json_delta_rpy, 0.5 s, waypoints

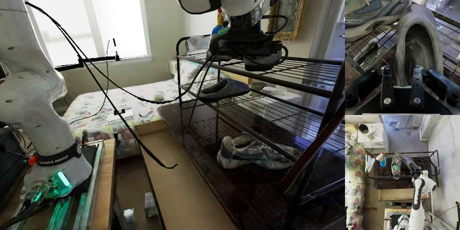R 669 -55 359, 56 52 -64, 67 -74 -1, 33. Camera 280 -556 444, 20 88 -44, 96 -26 -9

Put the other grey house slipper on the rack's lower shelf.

{"arm": {"position": {"x": 0.1, "y": 2.0, "z": -0.6}, "rotation": {"roll": -0.4, "pitch": -0.2, "yaw": -0.5}, "grip": 0.00}}
